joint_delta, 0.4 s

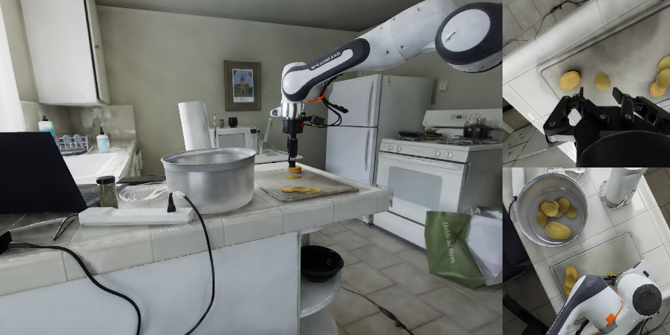R joints -9 41 4 -68 -2 111 -44, 749 -85 54, 2 1 -100, -61 80 0, 71. Camera 219 692 243, 67 -71 -21, -73 -68 -3

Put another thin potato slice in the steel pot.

R501476511456481512432501
